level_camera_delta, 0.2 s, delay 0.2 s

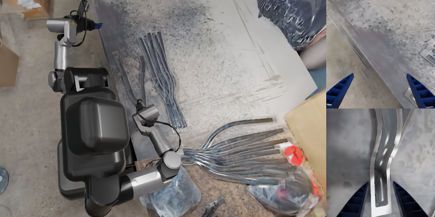R -95 1234 263, -5 99 10, 90 0 44, 47. L -417 1041 843, 25 71 66, 93 1 -36, 102. Camera 1254, 0 96 28, 100 0 0

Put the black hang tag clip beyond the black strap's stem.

R500473501501500500501 L500500500500500500500
